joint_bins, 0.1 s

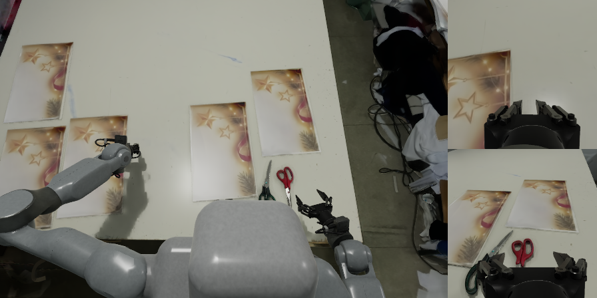R joints 43 -61 -107 137 42 -19 -17, 290 -328 146, 77 23 -59, 27 -96 -3, 89. L joints -30 -21 95 -98 -106 20 -34, 528 416 58, 55 13 -82, 3 -99 -14, 27. Camera 32 -2 1233, 38 0 -93, 1 -100 0

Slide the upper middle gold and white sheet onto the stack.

128 128 128 128 128 128 128 255 122 140 135 125 131 130 137 80
